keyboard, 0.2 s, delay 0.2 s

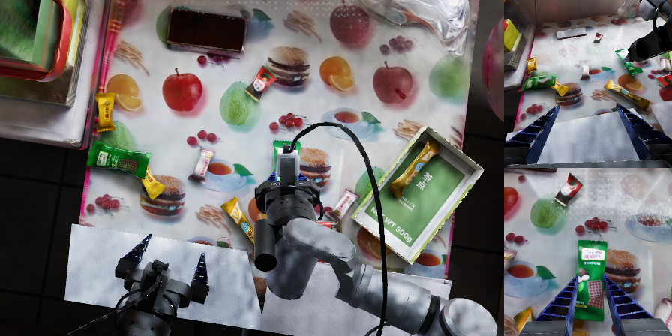R 69 1056 34, -2 83 56, 100 0 4, 44. L -146 964 -108, 22 60 77, 95 3 -30, 103. Camera 1084, 0 100 4, 100 0 0

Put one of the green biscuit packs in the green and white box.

R> a1 r3 w1 x5
